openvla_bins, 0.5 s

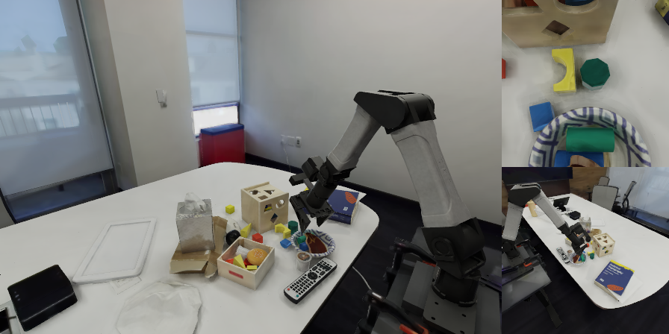R 205 203 883, -22 67 71, 87 -19 45, 69. Camera 602, -2 -93 -36

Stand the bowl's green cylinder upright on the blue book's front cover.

127 140 142 128 131 129 235
